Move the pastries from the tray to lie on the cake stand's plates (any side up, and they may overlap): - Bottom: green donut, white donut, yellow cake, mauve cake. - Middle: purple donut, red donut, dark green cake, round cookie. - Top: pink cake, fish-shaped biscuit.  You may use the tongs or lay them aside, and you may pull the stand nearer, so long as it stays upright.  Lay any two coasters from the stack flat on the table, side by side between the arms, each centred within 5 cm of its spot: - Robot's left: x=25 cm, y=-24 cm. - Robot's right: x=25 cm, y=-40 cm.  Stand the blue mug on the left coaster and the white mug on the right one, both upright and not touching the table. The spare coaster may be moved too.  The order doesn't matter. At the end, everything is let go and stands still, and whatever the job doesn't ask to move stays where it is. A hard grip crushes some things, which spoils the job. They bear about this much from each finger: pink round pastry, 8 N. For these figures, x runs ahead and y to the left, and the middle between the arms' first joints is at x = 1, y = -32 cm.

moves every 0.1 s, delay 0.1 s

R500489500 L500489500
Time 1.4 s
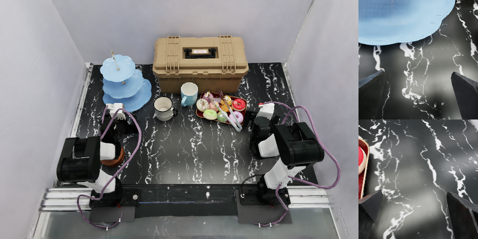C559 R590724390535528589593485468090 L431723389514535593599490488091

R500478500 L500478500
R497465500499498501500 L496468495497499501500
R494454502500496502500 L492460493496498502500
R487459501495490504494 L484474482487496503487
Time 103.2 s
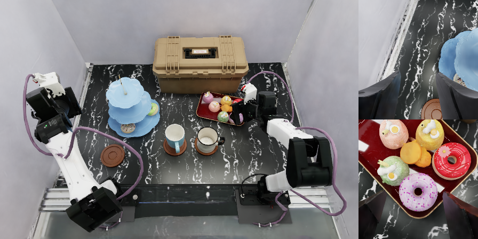C559 R560715392458559569586502550079 L391664370472548583595500532049

R500496503
R499495503
R499495503
R500496503
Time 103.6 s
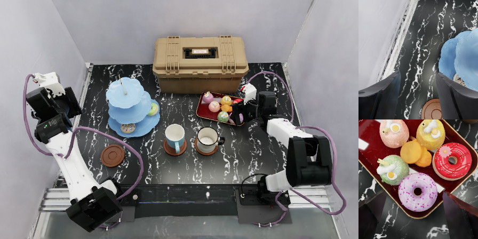C559 R560715393457558569585501552079 L391664370472548583595500532049

R500498502
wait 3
R501509500
R502517501
R502517501
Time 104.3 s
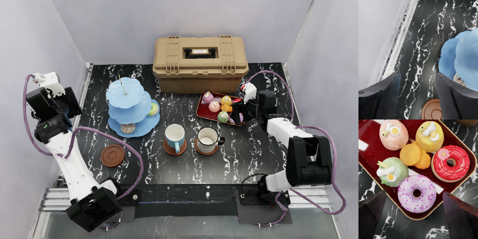C559 R560715393457558569585501552079 L391664370472548583595500532049

R502519500
R502518498
R501518498
R501517497
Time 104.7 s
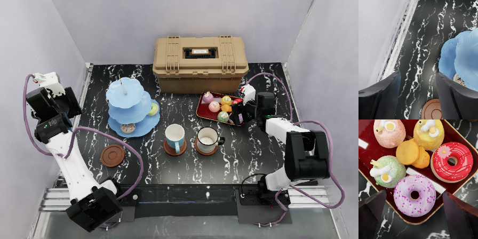C559 R561719394457559569586502552079 L391664370472548583595500532049

R501513498
R501511498
R501511498
R501514497
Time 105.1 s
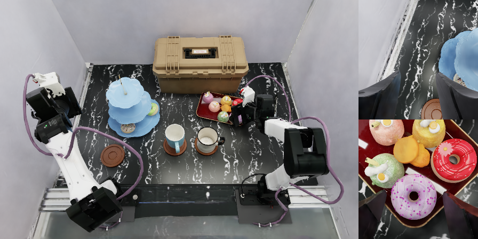C559 R561722394457558569586502552079 L391664370472548583595500532049

R501514496
R501511496
R501507496
R501505497
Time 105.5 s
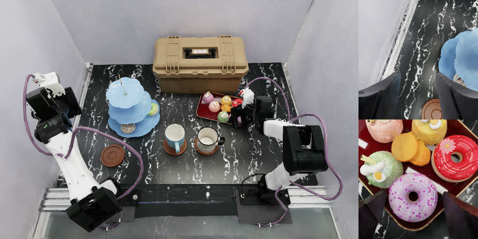C559 R561725394457559569586502552079 L391664370472548583595500532049

R501505496
R501506496
R501506495
R501505496
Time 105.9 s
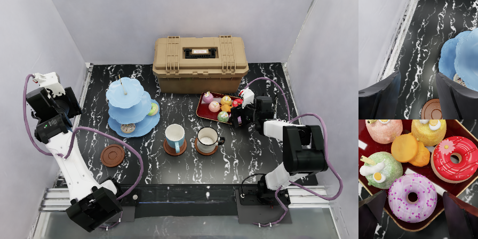C559 R561725394457558569586501552079 L391664370472548583595500532049

R500503498
hold
hold
hold
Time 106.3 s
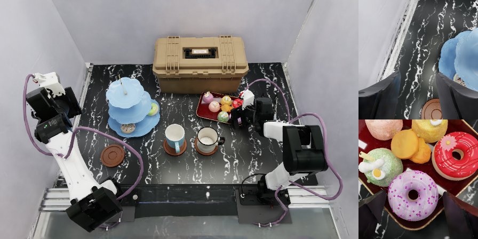C559 R561726394457558570586501552079 L391664370472548583595500532049

hold
hold
R500501499500501500494
R500501499500501500494
R500500499500501500488
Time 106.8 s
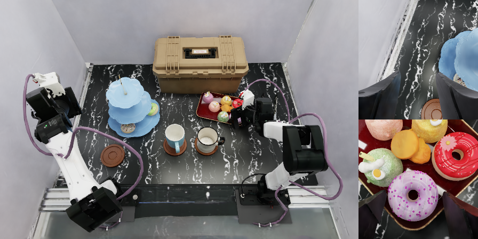C559 R561726393457558570586501552077 L391664370472548583595500532049

R500499501500501500488
R500499501500501500488
R501498501500501500488
R501498501500501500488
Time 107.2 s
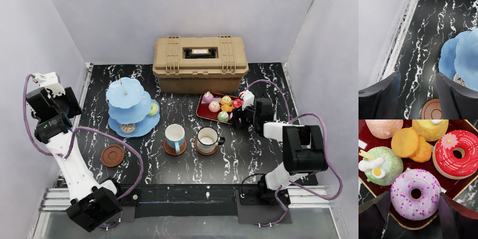C559 R561726393457558569586501552062 L391664370472548583595500532049

R501499501500501500488
R501499501500501500494
R501498501500501500494
R501487503503501500494
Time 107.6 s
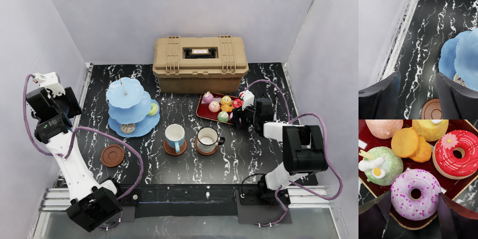C559 R561726393457558569586501552061 L391664370472548583595500532049

R501475505507501500504
R500465505506501500500
R500457504506500500500
R500467503
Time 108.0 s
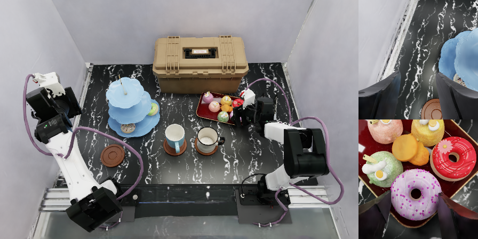C559 R561722394458555572586499551061 L391664370472548583595500532049

R501480502
R500493499
R499498498
R499496500
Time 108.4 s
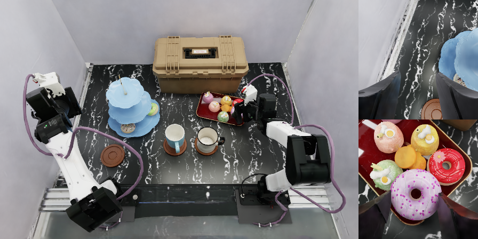C559 R561716394458553573586498551061 L391664370472548583595500532049

R499495501
R500494502
R499494502
R499495501
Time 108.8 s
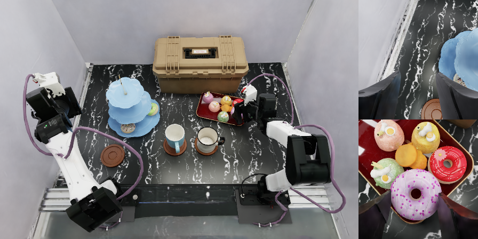C559 R561716394458554573586498551061 L391664370472548583595500532049

R499496500
R500497500
R500498501
hold
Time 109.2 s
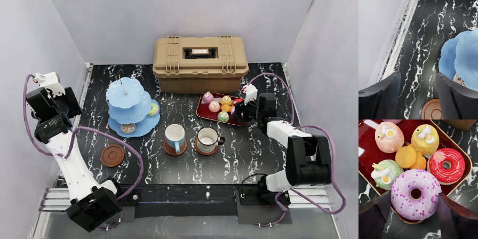C559 R561715394458554573586498551061 L391664370472548583595500532049

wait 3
R491490505501497502500
R483479511503493503500
R470463519505487505500
R458455522506482506500
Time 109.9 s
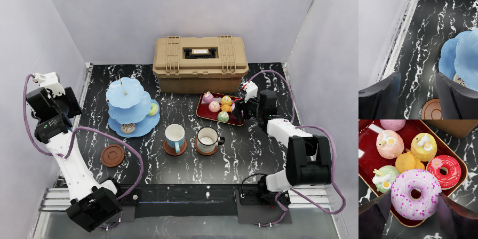C559 R561712396457552574586497552061 L391664370472548583595500532049

R445460519505478507500
R438469515503476508500
R439487506500478507500
R443498501499480506500
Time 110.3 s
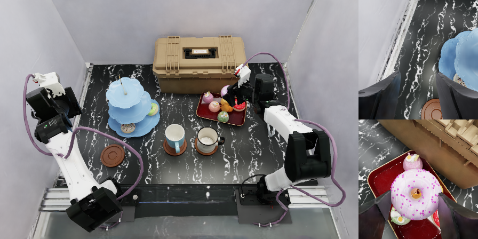C559 R545693406439539569574495568061 L391664370472548583595500532049

R448502499499483506500
R462503499499488505500
R461500501501489506500
R459500501503489506500
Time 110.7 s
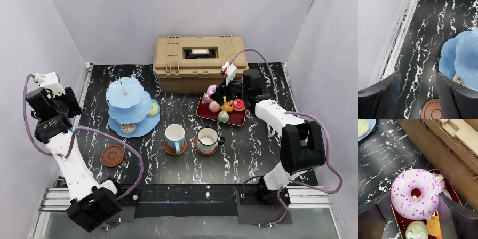C559 R532692406428537559563499578061 L391664370472548583595500532049

R451500501504487507500
R459501501503489506500
R459500501502489506500
R458498502503490506500
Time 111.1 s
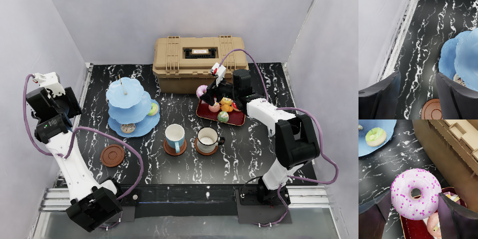C559 R520693405420533551554500584061 L391664370472548583595500532049

R451497502504488507500
R459501500503490506500
R460501499502489506500
R460500500502489507500
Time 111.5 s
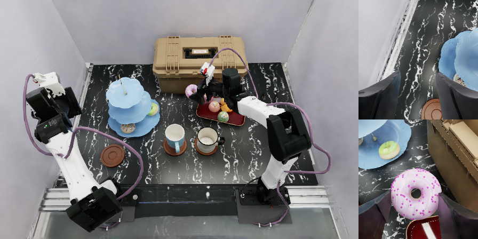C559 R507692405414527543544500590061 L391664370472548583595500532049

R452497501503487508500
R459499498502489507500
R459500496501488506500
R459497496501488507500
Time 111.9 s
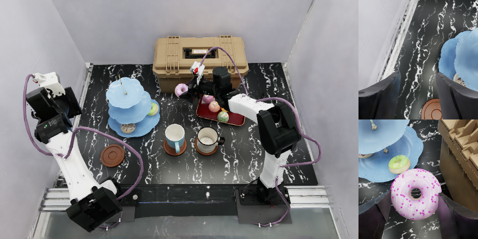C559 R495691406408521534535500594061 L391664370472548583595500532049

R453494498502487508500
R461498496501489506500
R460501494499488506500
R459500495499487506500
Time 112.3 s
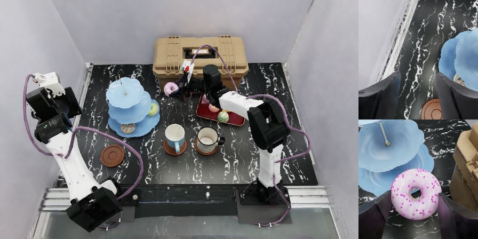C559 R483688405404515524524500597061 L391664370472548583595500532049

R453497498500486508500
R463501496499488506500
R462506494498490505500
R461508494498491504500
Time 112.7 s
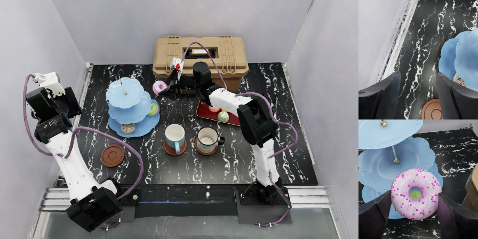C559 R471686406401508513513500599061 L391664370472548583595500532049

R468507497499494503500
R468513497498495501500
R472517497497497500500
R473517501
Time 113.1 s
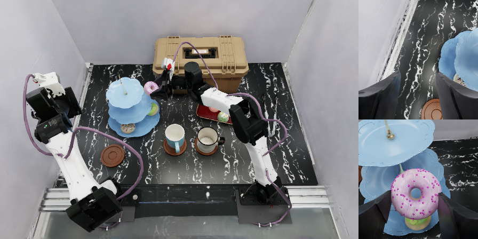C559 R461685405400505507507500600061 L391664370472548583595500532049

R476523500497500499500
R480527500496501498500
R484527501496502498500
R488523503497502498500
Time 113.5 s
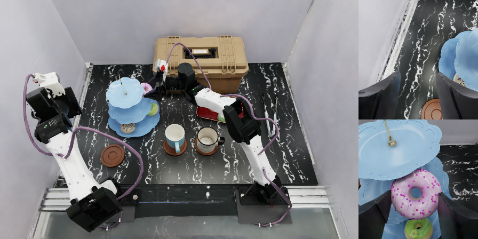C559 R455687404400504503503499600061 L391664370472548583595500532049

R490521504497503498500
R491520504498503499500
R491522504497503499500
R490524503497502499500
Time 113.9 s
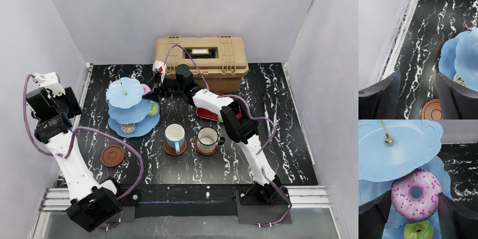C559 R453689404400504503503500600061 L391664370472548583595500532049

R491521503498502499500
R493517503
R494512502
R495510502
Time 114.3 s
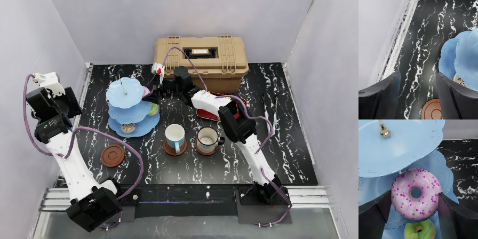C559 R452693404400505503503502600061 L391664370472548583595500532049

R495510502
R495510502
R496510501
R497508501
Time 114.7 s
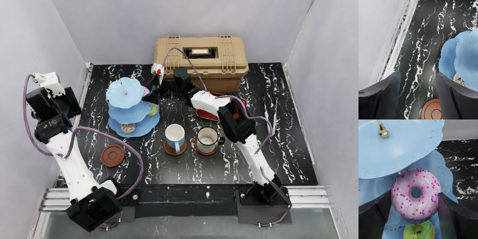C559 R451693404400505504504501600061 L391664370472548583595500532049

R499504502
hold
hold
hold
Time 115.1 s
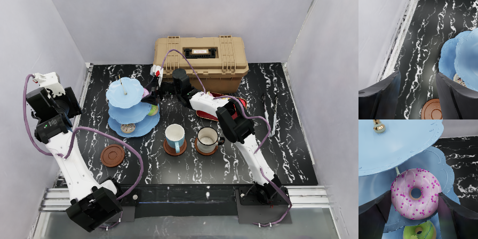C559 R450695405400505505505502600061 L391664370472548583595500532049

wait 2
R501499500500500500515
R501499500500500500515
R501500500500500500512
hold
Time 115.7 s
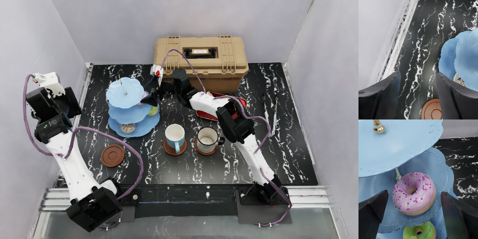C559 R450695405400505505505502600074 L391664370472548583595500532049

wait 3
R503493499
R505485499501500501500
R512480498500500500500
R519475497
R530471495
